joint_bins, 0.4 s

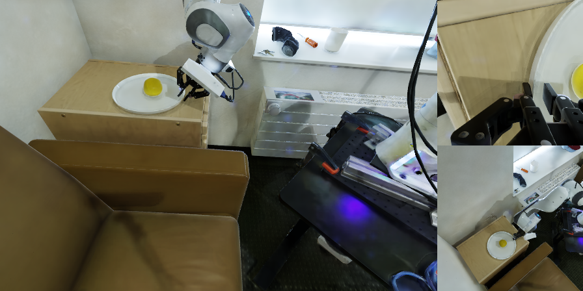R joints 6 53 21 -88 134 190 -67, 651 249 -1, 46 31 -83, 70 44 56, 17. Camera 110 639 449, 45 -51 -73, -70 -72 7

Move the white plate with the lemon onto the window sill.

124 131 133 131 125 130 128 1
